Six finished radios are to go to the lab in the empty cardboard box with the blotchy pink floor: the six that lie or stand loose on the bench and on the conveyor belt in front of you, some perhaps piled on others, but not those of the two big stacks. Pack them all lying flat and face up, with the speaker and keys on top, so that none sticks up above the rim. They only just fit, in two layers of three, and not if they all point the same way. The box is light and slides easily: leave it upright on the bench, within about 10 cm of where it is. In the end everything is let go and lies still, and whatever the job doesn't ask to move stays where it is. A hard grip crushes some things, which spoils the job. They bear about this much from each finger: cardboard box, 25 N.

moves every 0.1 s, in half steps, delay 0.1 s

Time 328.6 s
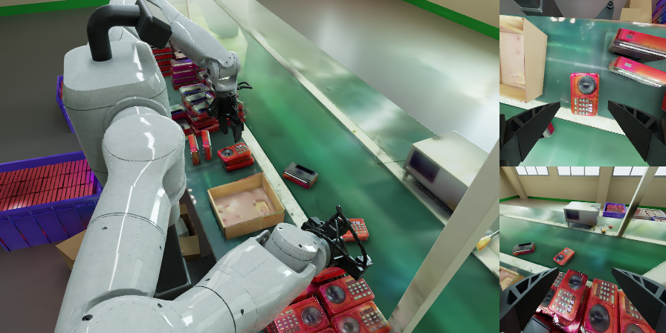C542 R555663364564556552562500422089e467589278 L485692501508599488450515585090e419575516

L504546502
L497532501
L499514502
L501504503
L502500501
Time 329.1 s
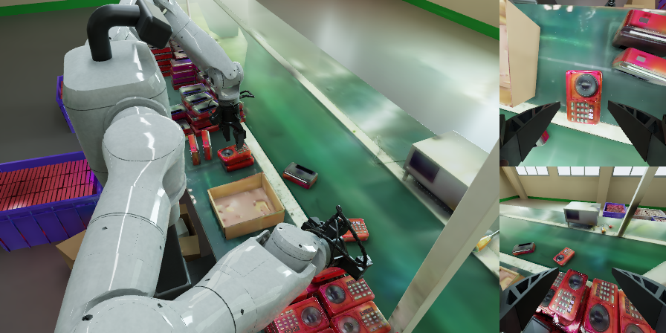C542 R555663364564556552562500422089e467589278 L486700502507599487449514585090e428576516

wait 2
L503512499
L503526497
L502540496
L500546494
L496536494
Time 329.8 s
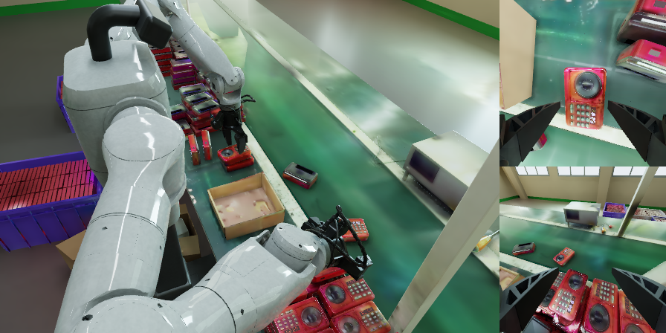C542 R555663364564556552562500422089e467589278 L487705501507599488449515585090e432577516

L495526496
L500512500500500500460
L500504500500500500460
L500500500500500500460
L500500500500500500460
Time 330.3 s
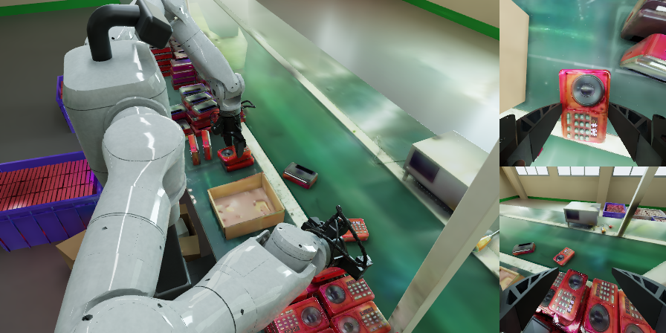C542 R555663364564556552562500422089e467589278 L487709501507599487449514585073e436579516

L500500500500500500460
L501500498500500500460
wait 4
R510508519496488500500 L500484500
R517516537493476501500 L499466502
R537528573486456503500 L500432500500502500490
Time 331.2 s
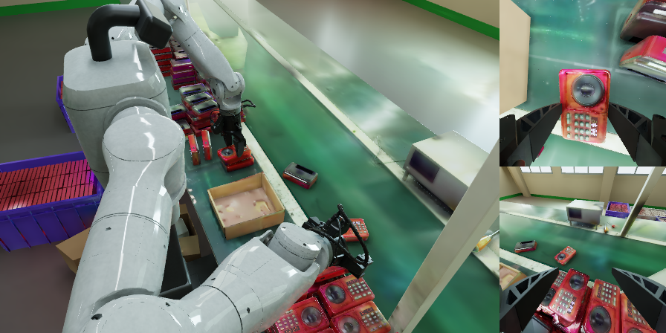C542 R556665366561558555567500426089e472590280 L487707501506599488450514585073e434578516

R550542600479440504500 L499408497498506499490
R557542614477432504500 L508422458499534497490
R557544614475432503500 L509448424500560496490
R556542607475430498500 L502476399499572497490
R552542601474428496500 L500496399498574499490
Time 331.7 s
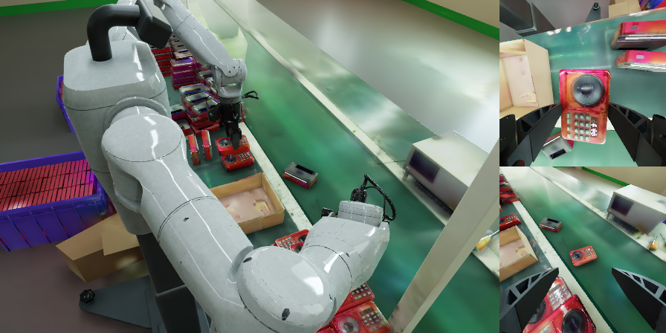C542 R566676392522572566597493476089e506592296 L486692490503599486478514597073e430572515

R545542581474428489500 L493506394499576502490
R536540566474428483500 L493508396501576503490
R525538549474430479500 L492508393501578503490
R518534542477430476500 L493510394499578502490
R513534531478432474500 L492508393499578502490e613486434
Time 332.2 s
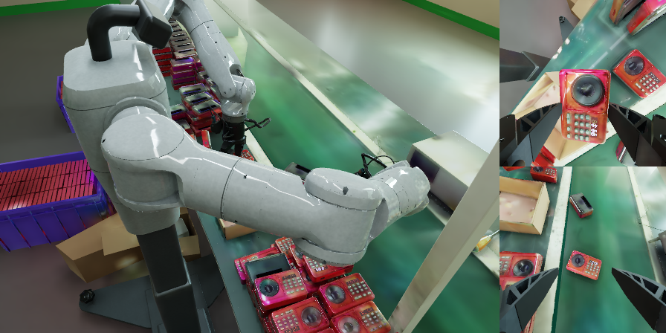C542 R574686409491586551588483544089e528593329 L487693463494599487546514588073e451569508

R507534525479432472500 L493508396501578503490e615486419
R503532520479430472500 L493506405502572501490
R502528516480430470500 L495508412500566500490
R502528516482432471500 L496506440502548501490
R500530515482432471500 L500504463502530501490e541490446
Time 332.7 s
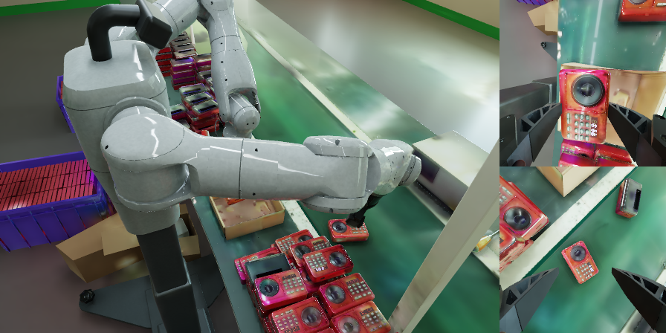C542 R576694414490596527536478591089e532593349 L486694439487599493589515544073e475568492

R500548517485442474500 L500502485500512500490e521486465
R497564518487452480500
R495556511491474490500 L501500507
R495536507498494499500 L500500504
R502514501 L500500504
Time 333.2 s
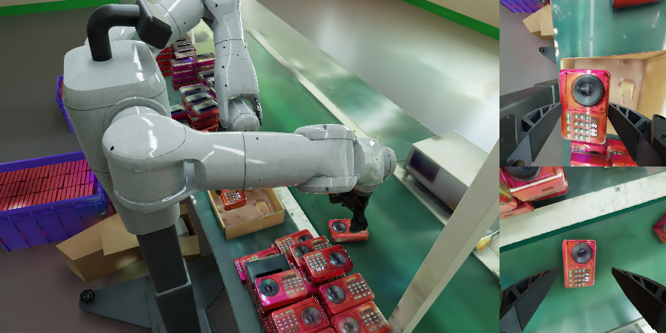C542 R576706418499599514494486599089e531597361 L486695435487599494592515535073e479566485

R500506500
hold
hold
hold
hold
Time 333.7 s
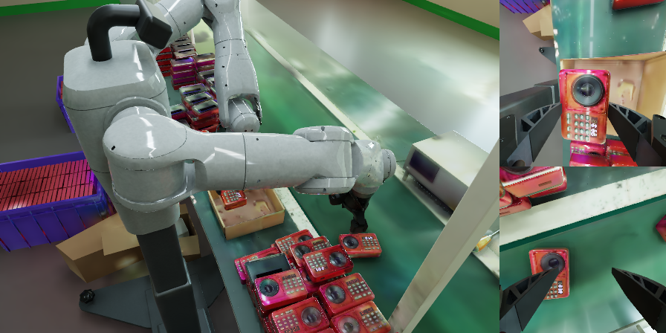C542 R576707418499599514494486599089e530598362 L486695435487599495592514536073e479566485

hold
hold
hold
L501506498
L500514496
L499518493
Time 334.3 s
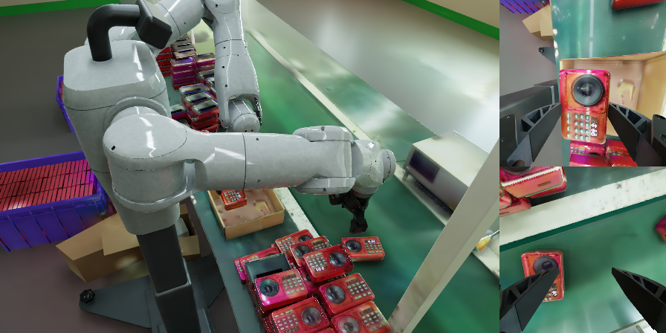C542 R576708418499599514494486599089e530599362 L486695435487599495592514536073e479567485

L497520492
L498520495
L497520497
L499520497
L498520499
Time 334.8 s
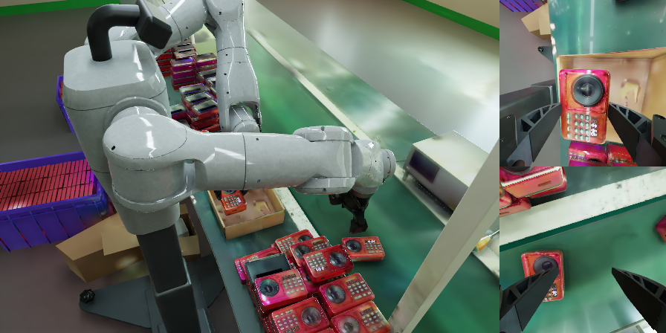C542 R576708418499599514494486599089e530599362 L486700434486599495592514536073e481571484

L498520499
L498520499
L499520497
L499520497
L497520497
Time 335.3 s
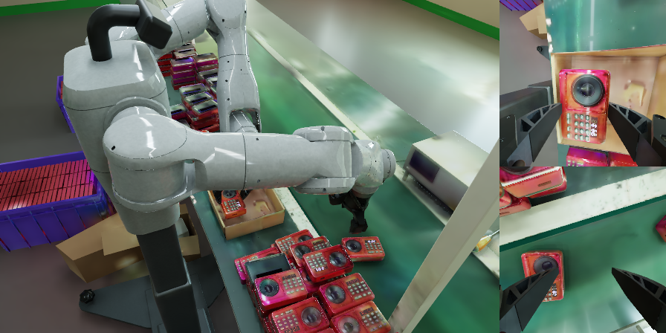C542 R576708418499599514494486599089e530599362 L485705434486599495592514536073e483574483

L494520498
L494520498
L494520498e509512489
L495520496e509512489
L494520498
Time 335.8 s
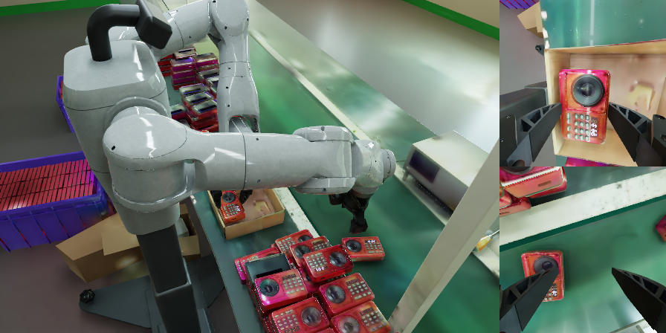C542 R576708418499599514494486599089e530599362 L485709434487599495592514536073e484578482

L494520498
L494520498
L497520497
L497520497
L498518499
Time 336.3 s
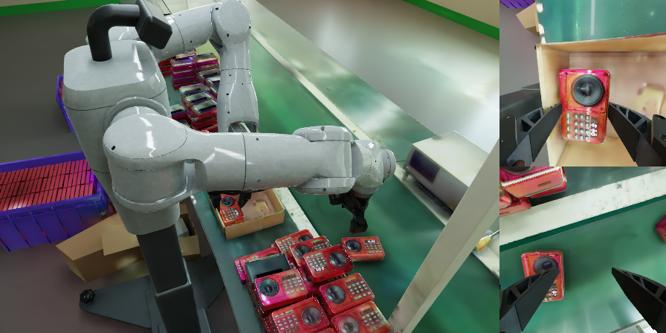C542 R576708418499599514494486599089e530599362 L484714434486599495592514536073e486582481

L498518499
L499516497
L499514497
L499508497
L498506499
